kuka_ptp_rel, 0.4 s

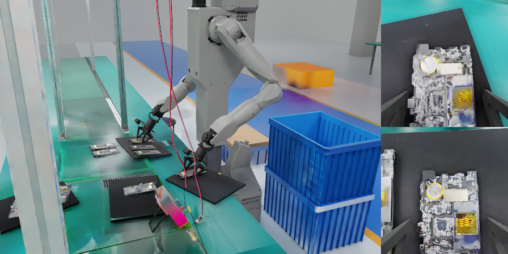R joints 1 -19 40 88 -43 -29 -37, 480 -54 44, 61 6 -79, 10 -99 1, 89. L joints -33 30 3 -93 39 23 -10, 341 460 24, 60 11 -79, 19 -98 0, 90. Torso joints -135. Base. Camera 958 2019 895, -35 -87 -34, -93 37 0

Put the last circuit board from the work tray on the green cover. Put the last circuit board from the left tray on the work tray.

R: PTP_REL {A1 0.00, A2 0.13, A3 0.23, A4 -1.34, A5 0.19, A6 0.92, A7 0.84}
R: GRIP(89.7)
L: GRIP(90.0)
